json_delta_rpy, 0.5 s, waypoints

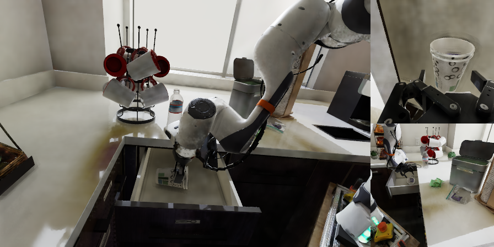R 551 262 -80, 37 -22 -90, -62 67 -42, 89. Camera 172 682 369, 60 -69 -41, -71 -69 12

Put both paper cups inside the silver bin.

{"arm": {"position": {"x": -5.2, "y": 7.7, "z": 0.8}, "rotation": {"roll": 1.8, "pitch": 2.3, "yaw": 0.4}}}
